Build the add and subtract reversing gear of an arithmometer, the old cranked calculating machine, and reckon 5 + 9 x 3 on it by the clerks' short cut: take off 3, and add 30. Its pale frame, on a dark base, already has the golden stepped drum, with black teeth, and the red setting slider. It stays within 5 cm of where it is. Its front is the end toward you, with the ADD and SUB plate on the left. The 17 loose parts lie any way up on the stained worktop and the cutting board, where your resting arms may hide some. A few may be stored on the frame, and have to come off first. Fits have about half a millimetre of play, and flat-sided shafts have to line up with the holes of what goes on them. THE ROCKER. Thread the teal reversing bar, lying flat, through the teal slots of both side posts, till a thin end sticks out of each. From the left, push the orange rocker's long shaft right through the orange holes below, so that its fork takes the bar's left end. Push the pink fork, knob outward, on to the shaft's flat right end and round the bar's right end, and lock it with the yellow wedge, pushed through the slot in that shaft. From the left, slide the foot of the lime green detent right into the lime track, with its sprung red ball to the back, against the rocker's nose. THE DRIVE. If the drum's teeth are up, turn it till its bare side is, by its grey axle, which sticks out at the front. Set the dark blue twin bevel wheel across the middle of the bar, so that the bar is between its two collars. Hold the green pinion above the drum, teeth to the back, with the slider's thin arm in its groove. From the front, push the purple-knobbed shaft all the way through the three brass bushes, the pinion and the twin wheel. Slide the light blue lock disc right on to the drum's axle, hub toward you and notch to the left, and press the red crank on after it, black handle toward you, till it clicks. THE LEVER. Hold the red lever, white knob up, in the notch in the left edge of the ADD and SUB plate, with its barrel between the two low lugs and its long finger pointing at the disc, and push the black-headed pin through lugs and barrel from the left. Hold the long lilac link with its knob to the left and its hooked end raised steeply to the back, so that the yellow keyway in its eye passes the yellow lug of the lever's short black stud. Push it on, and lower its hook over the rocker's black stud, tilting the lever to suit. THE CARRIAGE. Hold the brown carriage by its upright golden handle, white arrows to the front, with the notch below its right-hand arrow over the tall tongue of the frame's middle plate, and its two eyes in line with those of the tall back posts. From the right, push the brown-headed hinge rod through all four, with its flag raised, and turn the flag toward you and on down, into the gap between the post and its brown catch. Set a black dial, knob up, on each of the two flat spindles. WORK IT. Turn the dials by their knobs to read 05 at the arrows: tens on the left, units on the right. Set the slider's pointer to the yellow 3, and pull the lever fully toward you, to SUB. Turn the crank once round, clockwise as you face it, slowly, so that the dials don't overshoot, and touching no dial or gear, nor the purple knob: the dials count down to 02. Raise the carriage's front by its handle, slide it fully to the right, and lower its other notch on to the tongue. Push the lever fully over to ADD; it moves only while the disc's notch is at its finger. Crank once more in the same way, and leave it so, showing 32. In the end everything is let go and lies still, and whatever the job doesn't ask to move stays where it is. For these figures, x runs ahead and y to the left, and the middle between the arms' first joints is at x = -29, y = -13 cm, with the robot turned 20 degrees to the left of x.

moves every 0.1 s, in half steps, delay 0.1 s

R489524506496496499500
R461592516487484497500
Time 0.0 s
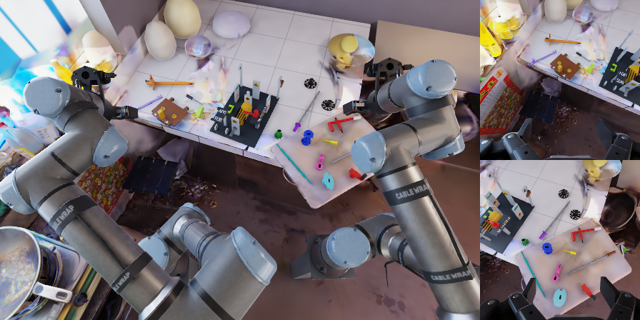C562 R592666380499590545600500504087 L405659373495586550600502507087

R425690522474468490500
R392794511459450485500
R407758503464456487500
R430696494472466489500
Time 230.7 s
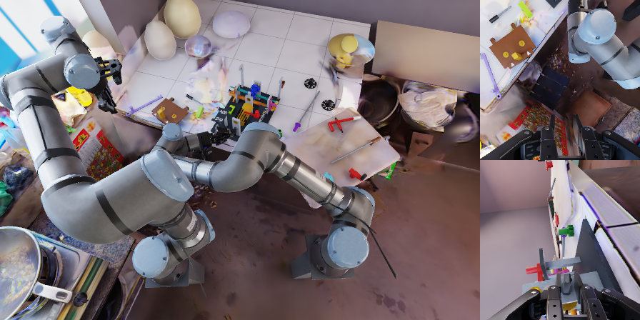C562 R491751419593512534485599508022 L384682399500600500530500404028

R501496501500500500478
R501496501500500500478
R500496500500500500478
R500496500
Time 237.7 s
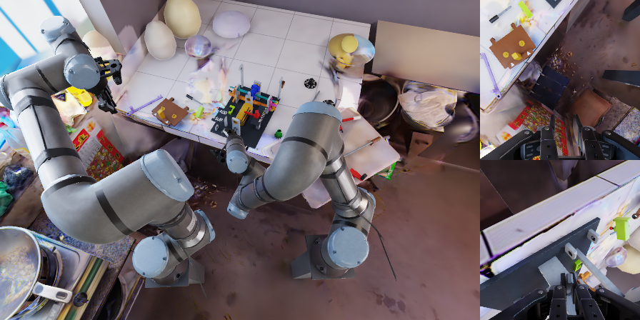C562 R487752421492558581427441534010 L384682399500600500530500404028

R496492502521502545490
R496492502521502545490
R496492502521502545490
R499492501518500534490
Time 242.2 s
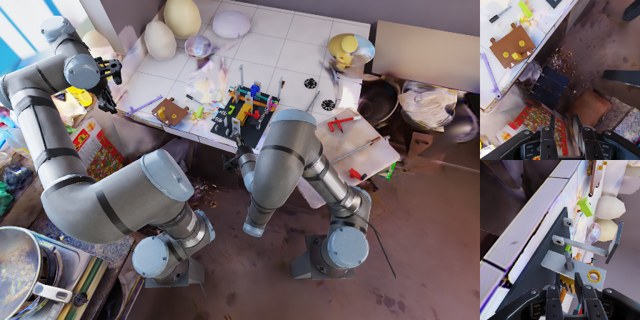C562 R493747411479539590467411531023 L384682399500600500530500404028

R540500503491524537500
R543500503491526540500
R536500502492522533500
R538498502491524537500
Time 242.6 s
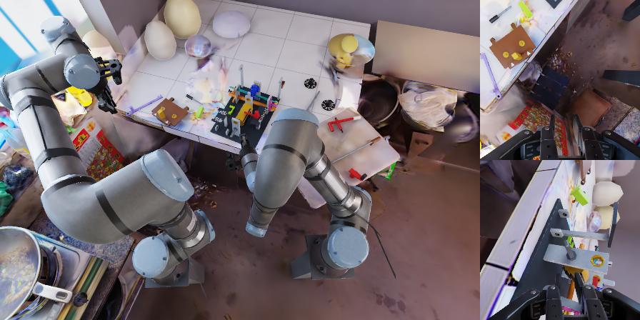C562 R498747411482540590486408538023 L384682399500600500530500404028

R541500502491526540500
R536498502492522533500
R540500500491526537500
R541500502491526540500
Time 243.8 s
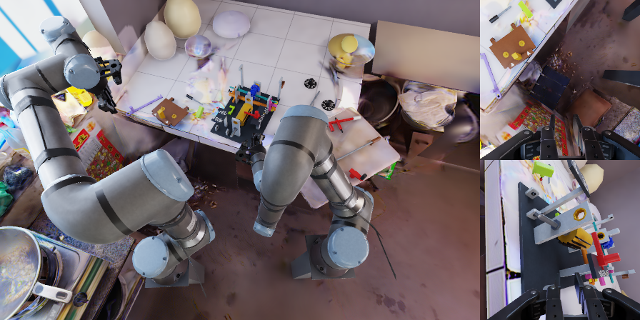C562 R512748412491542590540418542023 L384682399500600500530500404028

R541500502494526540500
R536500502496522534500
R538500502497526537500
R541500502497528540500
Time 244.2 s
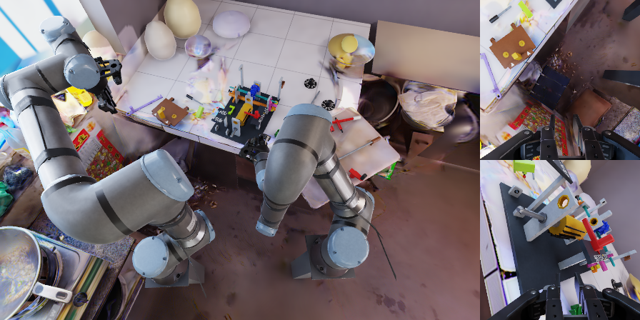C562 R516748412494543590556427539023 L384682399500600500530500404028

R536500502496524534500
R541500502497526537500
R543500503495528539500
R537500501496524534500
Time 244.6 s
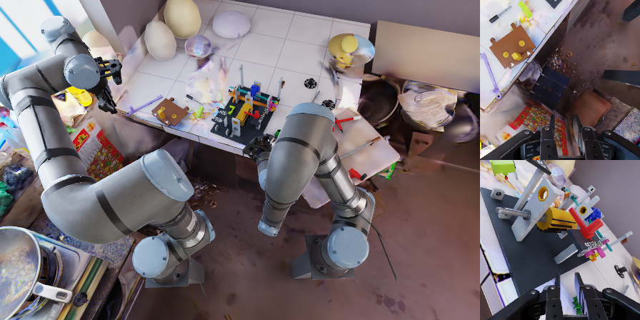C562 R520749412496544590570437534023 L384682399500600500530500404028

R540500500497526537500
R541500502497528540500
R536500502498524533500
R537500501498526536500
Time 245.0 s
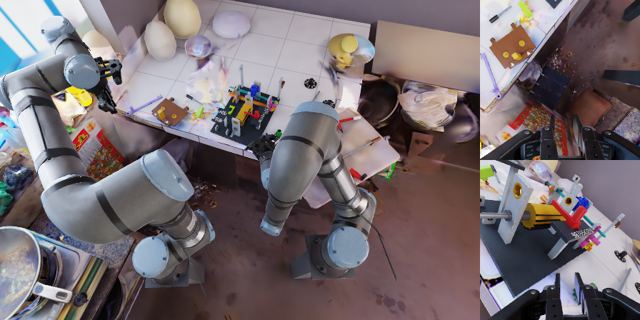C562 R525749412499545589582449526023 L384682399500600500530500404028

R537502501498526536500
R536500502498524533500
R536500502498524533500
R534500501499522531500
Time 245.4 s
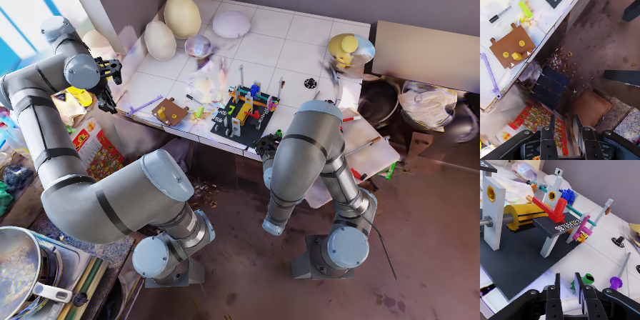C562 R529749412502546589591462518023 L384682399500600500530500404028

R531500501499522531500
R530500500499520528500
R527500500499518526500
R526500501499516523500
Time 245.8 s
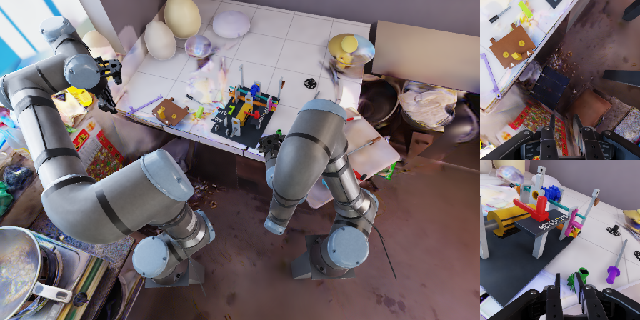C562 R533750413504547588596473510023 L384682399500600500530500404028

R523500501498516520500
R521500500498514520500
R518500500500514518500
R517500499500512516500
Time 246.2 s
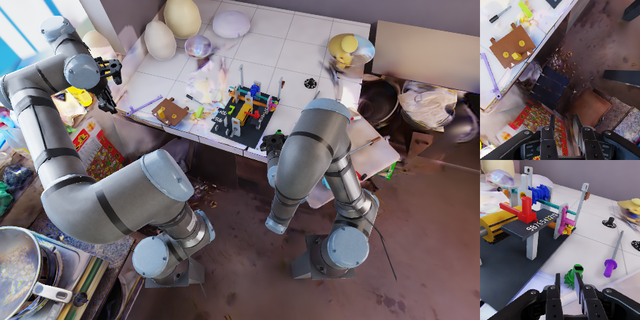C562 R535750413506548588598482503023 L384682399500600500530500404028

R516500500499510513500
R514500499499508513500
R513500501499508510500
R511500499499508510500
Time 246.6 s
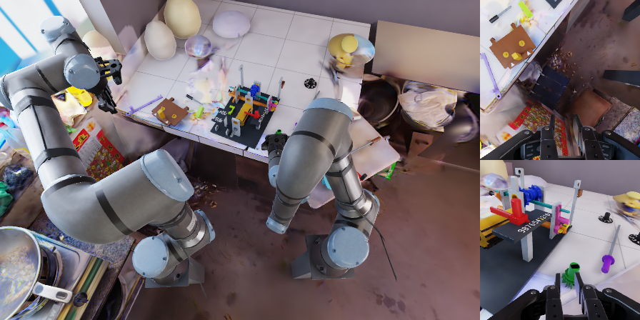C562 R537750413507548587599488499023 L384682399500600500530500404028

R511498499499508510500
R511498499499506510500
R511498499499506510500
R510498501499506510500
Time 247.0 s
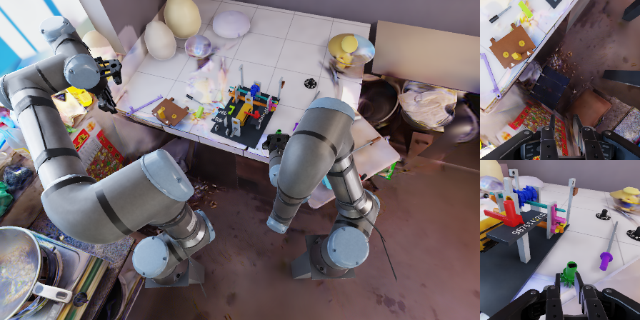C562 R538750413508549587600492496023 L384682399500600500530500404028

R510498501499506510500
R510498501501506508500
R510500501501506508500
R511500499501506508500
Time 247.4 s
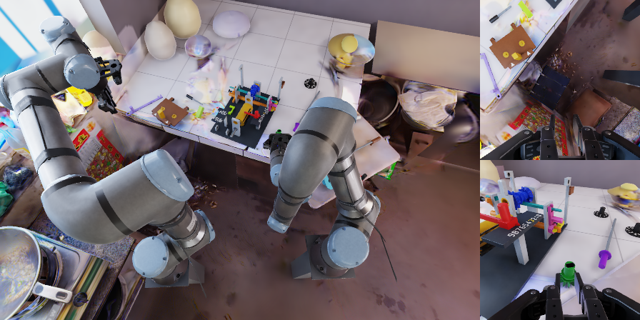C562 R539750413508549587600495494023 L384682399500600500530500404028

R511500499501506508500
R510500498499506507500
R508500499499504504500
R506500500
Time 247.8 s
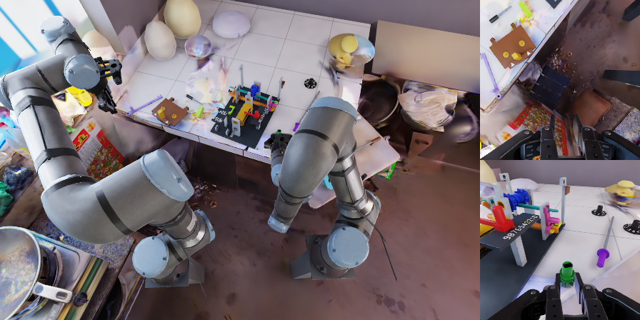C562 R540750413508549587600499491023 L384682399500600500530500404028

hold
hold
hold
hold
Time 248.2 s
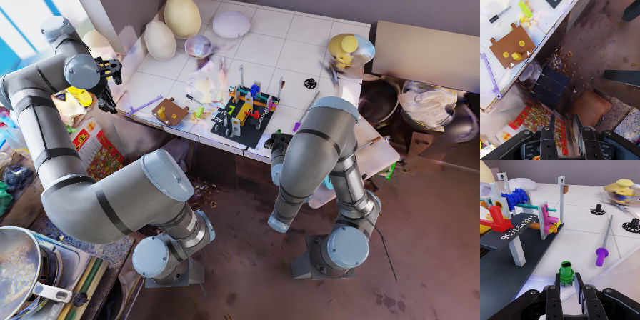C562 R541750413509550586600499491023 L384682399500600500530500404028

hold
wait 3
R499506510501500501518
R501514520501500501518
R503520530501500501518
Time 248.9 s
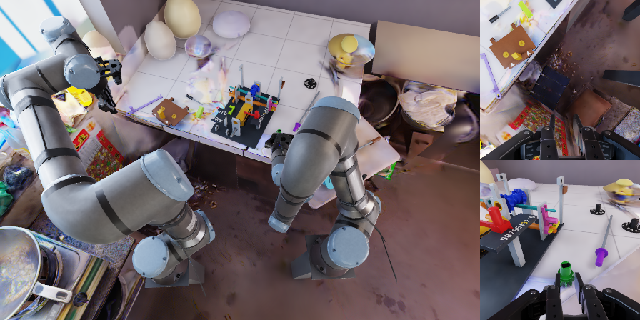C562 R541750413508550586600499491023 L384682399500600500530500404028

R502522531500500500518
R504524535500500500509
R502526537
R502526537
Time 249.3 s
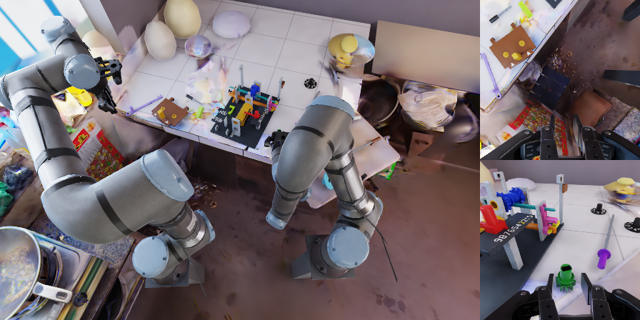C562 R541753417508550586600500490041 L384682399500600500530500404028

R502520531
R502518528
R502518528
R501514520
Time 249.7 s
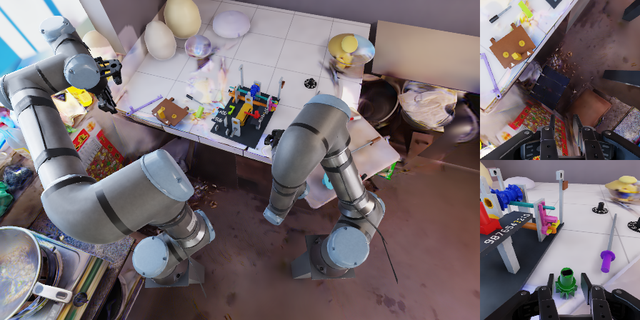C562 R542755420508550586600500490041 L384682399500600500530500404028

R501514520
R501514520
R501512517
R501510514
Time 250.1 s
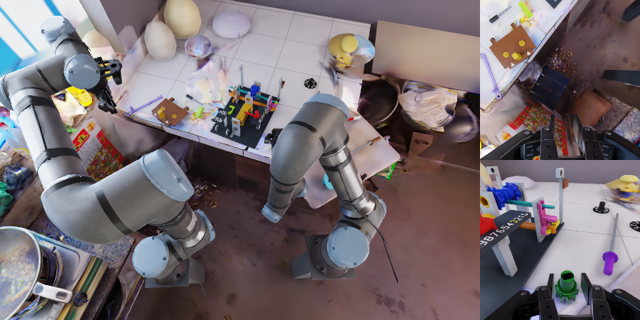C562 R542757423508550586600500490041 L384682399500600500530500404028

R501506508
R499504504500500500460
R499502501500500500460
R499502501500500500460
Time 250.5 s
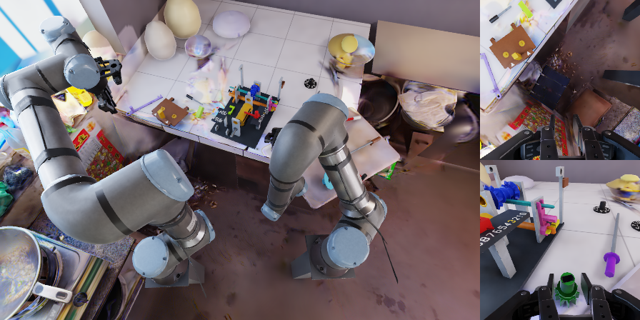C562 R542757424508550586600500490041 L384682399500600500530500404028

hold
R499502501500500500468
R500502500500500500479
R500502500500500500480
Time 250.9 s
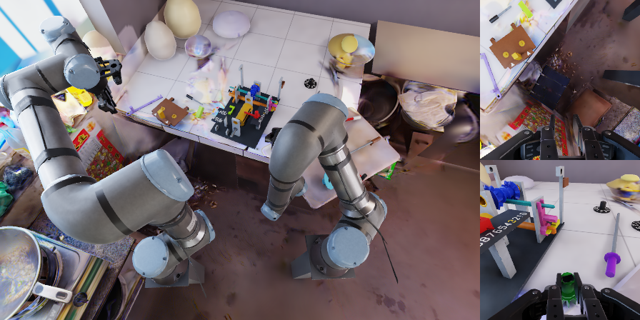C562 R542757424508549587600500490020 L384682399500600500530500404028

R500502500500500500480
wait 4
R501490499
R501478499
R501472499
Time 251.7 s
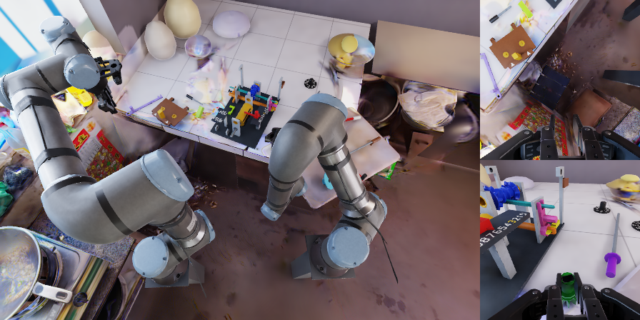C562 R542757425508549587600501490020 L384682399500600500530500404028

R501460499
R501454499
R500456500
R500466500
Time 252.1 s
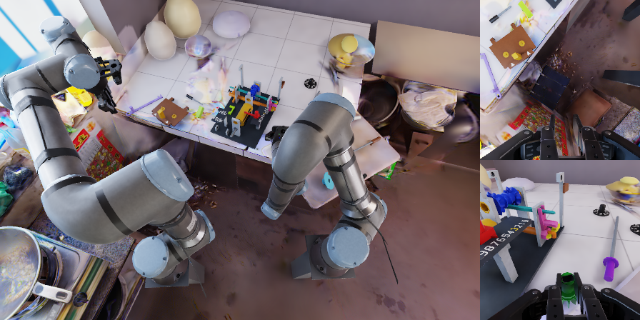C562 R542754424508550586600500490020 L384682399500600500530500404028

R500478500
R501486499
R501492499
R501494499
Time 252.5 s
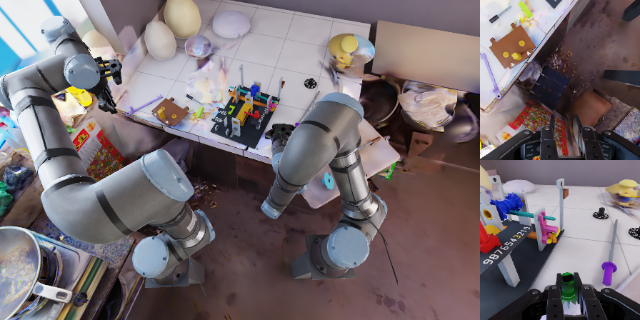C562 R542751424508550586600500490020 L384682399500600500530500404028

R501496499
hold
hold
hold
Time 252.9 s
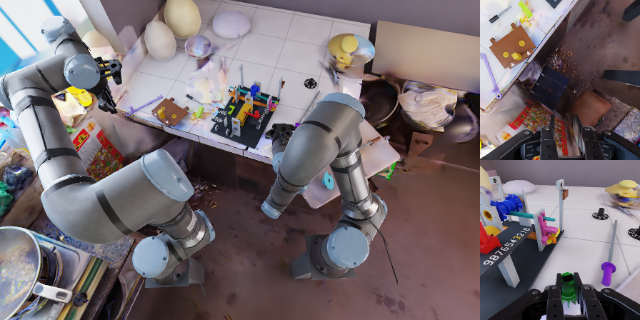C562 R542750424508549587600500490020 L384682399500600500530500404028

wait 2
R501500501
R506498502497502500490
R513496506492504501490
R525492508486506501490
R536486511482508503490
R549482511477510501490
R563476508473512503490
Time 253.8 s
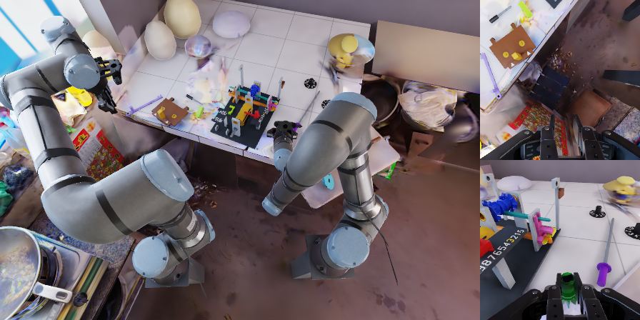C562 R545749425510554584599500488020 L384682399500600500530500404028

R577472501469514505490
R589468493466516505490
R602464481462518507490
R611460468461520508490
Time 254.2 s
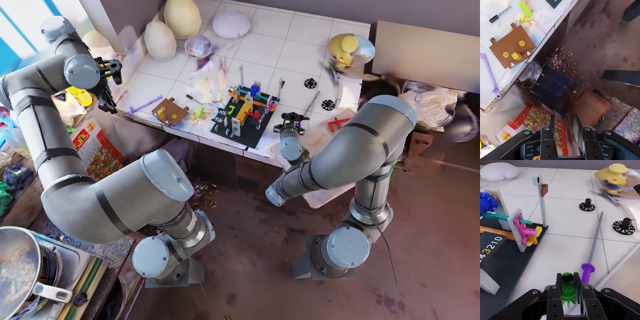C562 R553746425514564576599499483020 L384682399500600500530500404028

R618456452459522510490
R621454439460524512490
R621452423460524512490
R618454412461526514490
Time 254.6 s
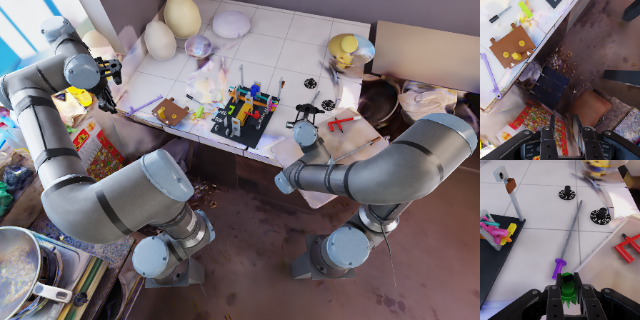C562 R567741421517576563597499474020 L384682399500600500530500404028

R612454404463524515490
R602458400465524515490
R591460404470522513490
R577466410474520511490
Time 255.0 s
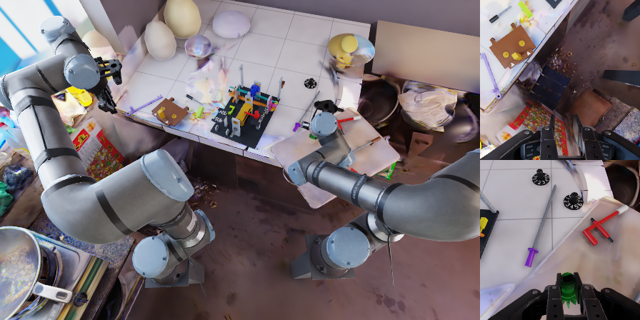C562 R581736410518586548594500465020 L384682399500600500530500404028

R561472423478516510490
R543480442485512508490
R528486463490508505490
R514492478495504503490
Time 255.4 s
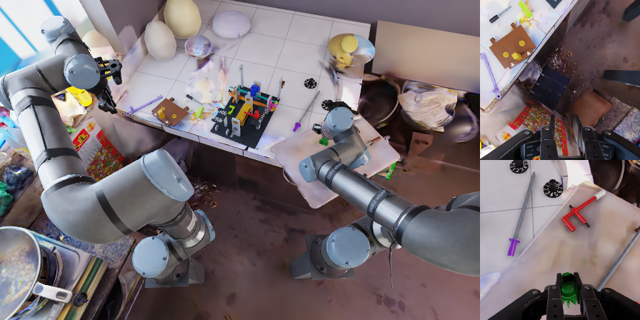C562 R588733401518590539591500459020 L384682399500600500530500404028

R506494490
R504496496
hold
hold
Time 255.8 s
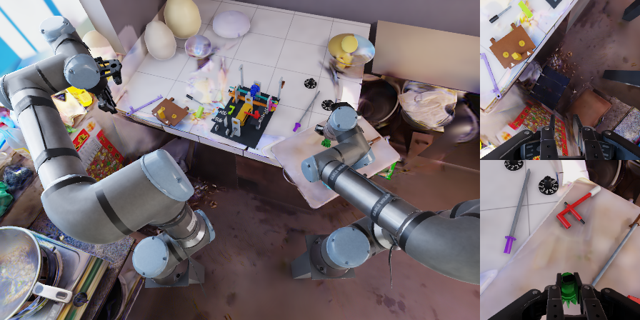C562 R590732398517591537590500457020 L384682399500600500530500404028

L506502502
L525506511500494500500
L554514521499486499500
L590524534499478499500
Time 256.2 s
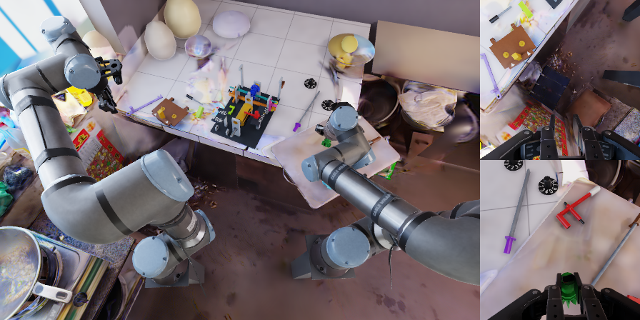C562 R590731398517591537590500457020 L385682400500600500530500405028

L623534542499470499500
L653542548499464499500
L678548546497460500500
L692550542497458500500
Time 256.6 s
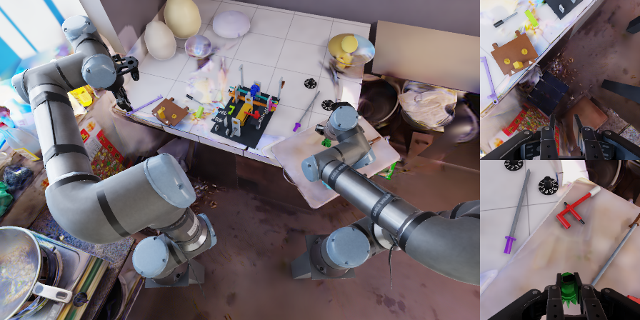C562 R590731398517591537590500457020 L398685404500600500541500409028

L698552534497458500500
L693550524497458500500
L678546513497462500500
L652538506497468500500
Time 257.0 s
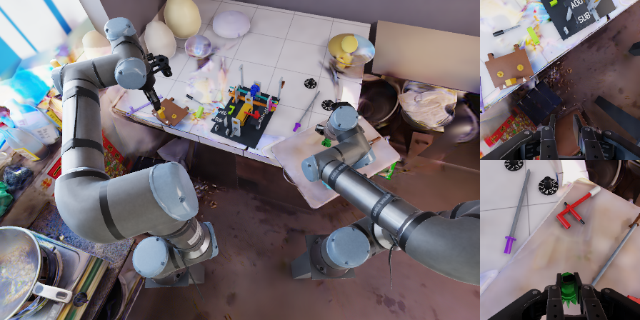C562 R590731398517591537590500457020 L421691409500600499556499417028

L613530502497476500500
L575520500499484499500
L544512499500490500500
L523508499
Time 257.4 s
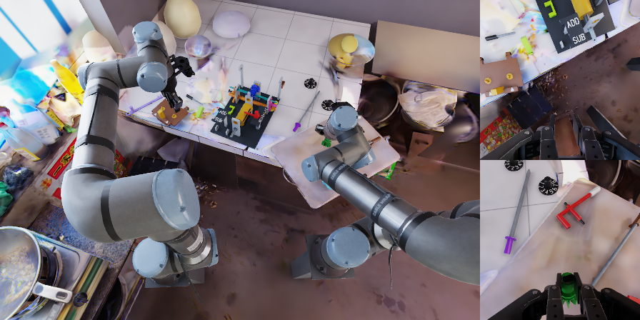C562 R590731398517591537590500457020 L435695410500600498565498424028

L511504499
L506502500
hold
hold
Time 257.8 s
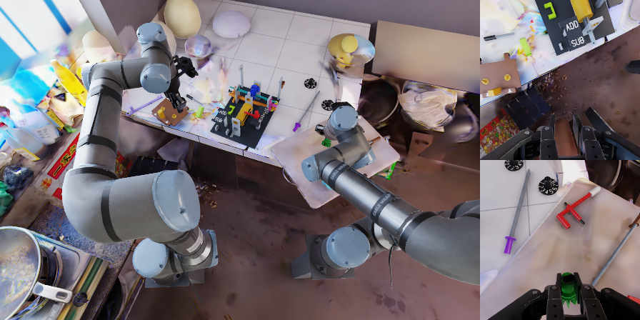C562 R590731398517591537590500457020 L438695409500600498566498425028

L509502508
L529506528500498500500
L563516559499494499500
L608530596499490499500
